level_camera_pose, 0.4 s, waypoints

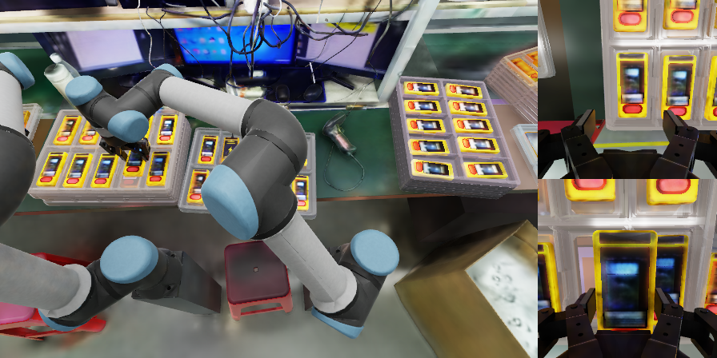R -431 766 495, 0 100 0, 100 0 -1, 55. L -747 679 489, 0 100 -1, 100 0 -1, 68. Camera 925, 0 88 48, 100 0 0
R392691374500600500600500499055 L313670372500600499600500499068

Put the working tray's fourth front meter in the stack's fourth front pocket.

R382692373500600500600500499044 L303667373500600500600500499068
